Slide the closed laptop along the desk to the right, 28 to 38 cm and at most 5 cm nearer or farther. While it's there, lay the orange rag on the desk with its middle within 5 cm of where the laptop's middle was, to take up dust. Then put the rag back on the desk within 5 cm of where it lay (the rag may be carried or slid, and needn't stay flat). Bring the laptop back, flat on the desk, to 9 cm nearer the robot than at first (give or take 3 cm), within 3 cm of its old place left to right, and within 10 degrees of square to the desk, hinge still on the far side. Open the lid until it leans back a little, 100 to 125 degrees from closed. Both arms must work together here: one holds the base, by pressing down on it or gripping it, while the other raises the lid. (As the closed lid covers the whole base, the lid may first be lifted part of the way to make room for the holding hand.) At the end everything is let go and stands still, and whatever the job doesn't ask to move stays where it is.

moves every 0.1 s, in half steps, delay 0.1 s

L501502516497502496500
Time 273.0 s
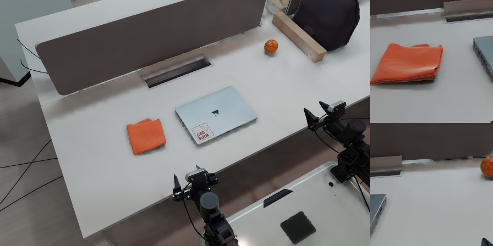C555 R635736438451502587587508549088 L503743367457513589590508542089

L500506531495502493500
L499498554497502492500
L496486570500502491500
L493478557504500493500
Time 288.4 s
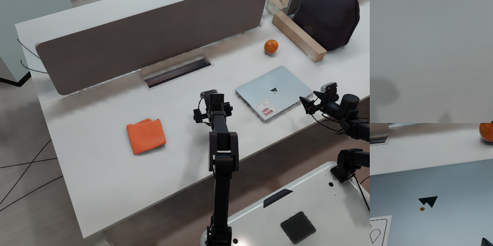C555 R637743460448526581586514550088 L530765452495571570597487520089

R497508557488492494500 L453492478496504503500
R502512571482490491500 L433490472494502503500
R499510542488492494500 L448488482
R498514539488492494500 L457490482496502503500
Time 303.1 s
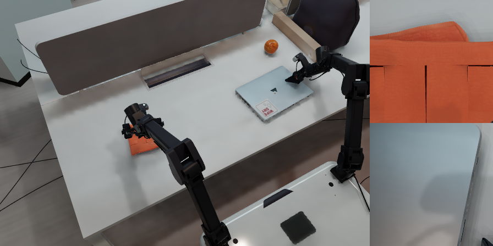C555 R638777517440574529566526571088 L458764425487584553597500523089

R502508496
R502508496
R502508496
R502508496
R497498494 L514498491503502499460
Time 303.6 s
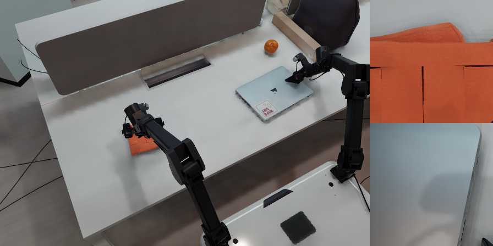C555 R638777517440574529566526571088 L458764425488584553597500523089

R493488492 L527494482506502501460
R489486487 L544488471510504503460
R482482482496500498500 L553480467514504503460
R485482485 L540484480512502502460
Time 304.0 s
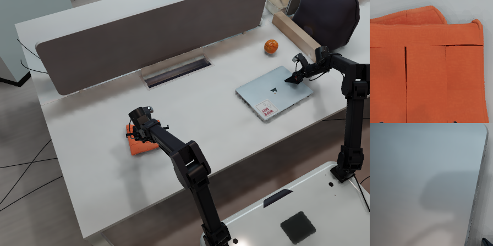C555 R637776515440575528566526570088 L466762419489582557598499520026

R486482488499500502500 L540486480512502502474
R483482489499500502500 L549490471512502502493
R481482488 L544492476511502501500
R473478479494496508500 L545490478512502502500
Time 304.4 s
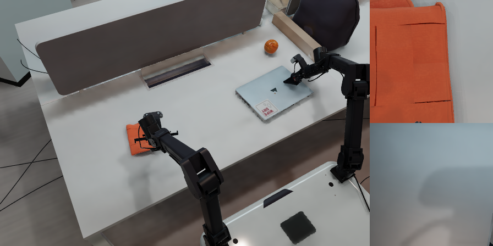C555 R636777514442576528567526570088 L474760415489578561598499518000

R465476468489492512500 L553494471512502502500
R461474466490490515500 L546494476511502501500
R452474457487490516500 L547494479512502502500
R441472449485488519500 L555498472512502502500
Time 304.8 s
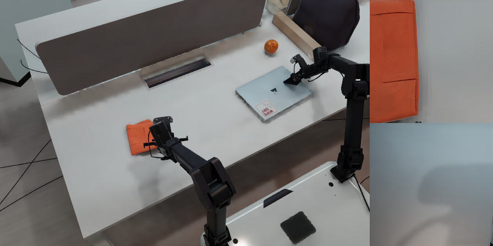C555 R636777513442577527567526569089 L484758409490573568599499516000

R438472450485488519500 L546500476511502501500
R427472445488486519500 L545500478511502501500
R416472436490486520500 L554502474512502502500
R418472440492488520500 L547504479508500502500
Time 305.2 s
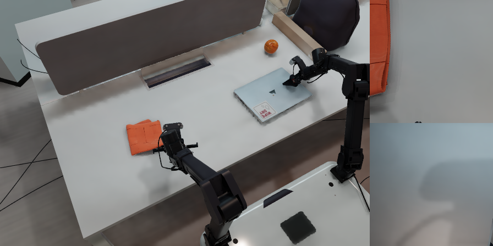C555 R633776508443578525567527569089 L496758403492568573599499513000

R411470436492486520500 L546504481510500503500
R409470433494488520500 L553506476511500501500
R415470438494488520500 L545508478509500500500
R410470435494486520500 L544508480511498501500
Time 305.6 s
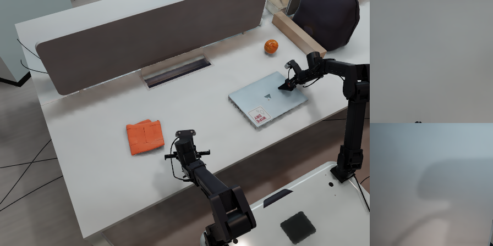C555 R625776501442578524567528569089 L506759398494564576600499510000

R408470430495486518500 L552510477512498504500
R416470436495486518500 L545508483508500502500
R410468434494486520500 L543508482509498500500
R410468431496488521500 L551510475511498501500
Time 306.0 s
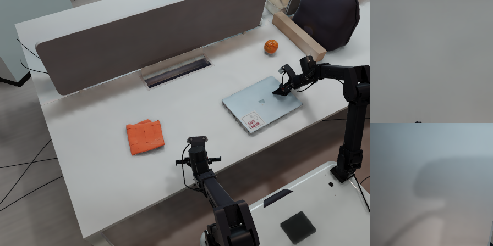C555 R617776493442578523567528569089 L516760394494559580600500508000

R418470440495488518500 L542510479508498502500
R414468435495484518500 L541508481511498501500
R411468432497484519500 L550510476512498502500
R419468438497486519500 L544510480509498500500
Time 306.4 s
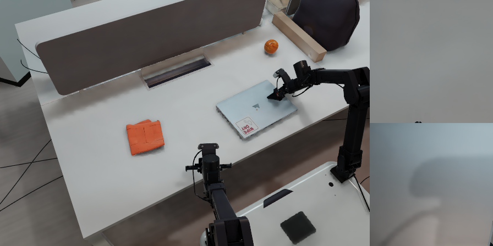C555 R609777485443579524567527569089 L528762389496554584600500504000

R412466434496486521500 L539508482509496500500
R408466430497486519500 L545508478511496501500
R418466440497484519500 L533508483508496502500
R414464435496482521500 L507502495504494500500
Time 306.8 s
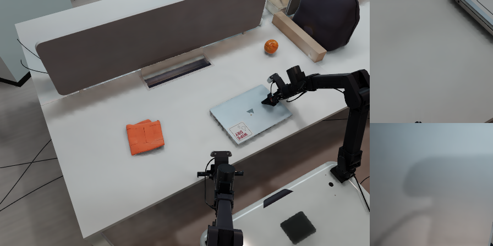C555 R600777477444579523567528569089 L538763385498550587600501502000

R410462434499484520500 L493498501503494499500
R419462443499486520500 L494502499
R411462436498484521500 L496504500
R409462433499484520500 L496504500
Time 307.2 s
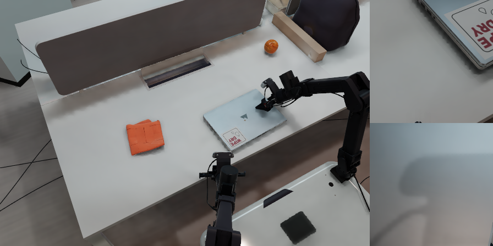C555 R593777470444579523567528569089 L537763385497549587600501503000

R419462443499484520500 L496504500
R413460437498482521500 L496502500
R411458436500484522500
R419458443501484521500
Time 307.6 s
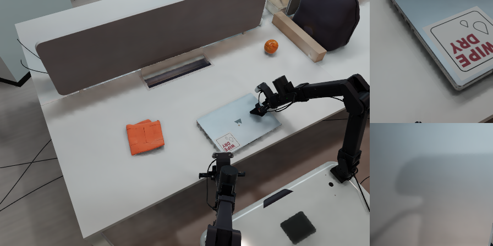C555 R585777463445580524568526569089 L537763385496549587600500504000

R421458444498482521500
R426458451498484521500
R431458455501486521500
R433456456501484521500
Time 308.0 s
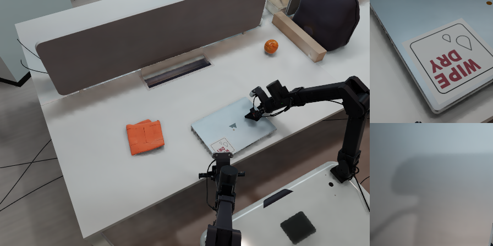C555 R580777458444580523567526569089 L537763385496549587600500505000

R435456460500484522500
R440456464500484522500
R440456467500484522500
R442456468501484521500
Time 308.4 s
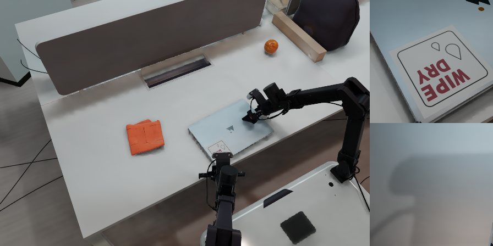C555 R577777455445580524567526569089 L537763385496549587600500505000

R441456465500484522500
R439456466500484522500
R441456470500482522500
R448456473500482522500
